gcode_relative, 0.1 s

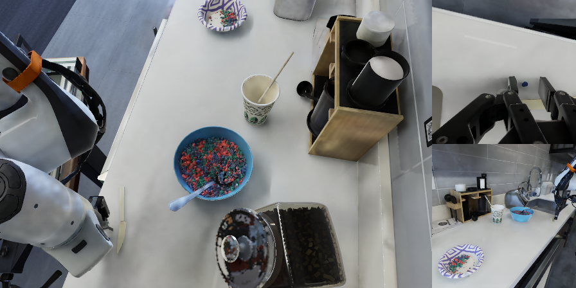R 276 -357 17, 0 1 -100, 8 100 1, 31. Camera 512 -469 651, 2 45 -90, 100 -7 -1

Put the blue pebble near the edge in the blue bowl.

G91 G1 X0.3 Y0.2 Z0.4 A0.0 B0.0 C0.0 S30.3
